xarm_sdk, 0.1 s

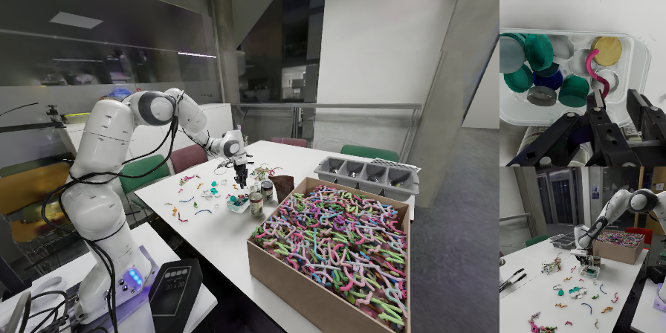R 641 22 98, 3 -9 -100, 97 26 0, 27. Camera 6 -647 641, 66 63 -41, 66 -74 -7
arm.set_servo_cartesian([641.5, 22.1, 98.2, 179.9, 5.2, 105.0])
arm.set_gripper_position(266)

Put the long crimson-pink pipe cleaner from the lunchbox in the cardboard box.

arm.set_servo_cartesian([643.3, 21.8, 97.2, 180.5, 5.5, 104.8])
